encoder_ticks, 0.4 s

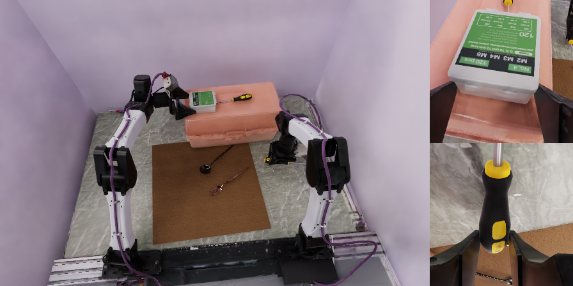R joints 1 115 83 -62 1 100, 360 -263 48, -7 -1 -100, -99 16 7, 31. L joints -9 133 119 -10 69 21, 545 66 241, 19 -97 -14, -98 -19 0, 85. Camera -117 5 946, 55 -3 -84, -8 -100 -2
2064,3359,2989,1346,2056,3190,31,1949,3564,3408,1938,2828,2290,85

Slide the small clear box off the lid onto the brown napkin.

2055,3362,2972,1415,2049,3192,0,1948,3578,3426,1920,2841,2306,85
